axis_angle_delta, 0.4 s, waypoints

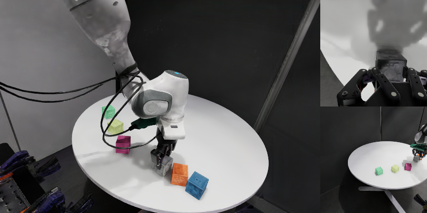R 519 -258 39, -2 0 -100, 100 1 -2, 49. Camera 105 -494 517, 74 50 -45, 60 -79 11

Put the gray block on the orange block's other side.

position: 0.4 -0.2 -0.8; rotation: 0.12 -0.67 0.73 1.1; gripper: 8.8
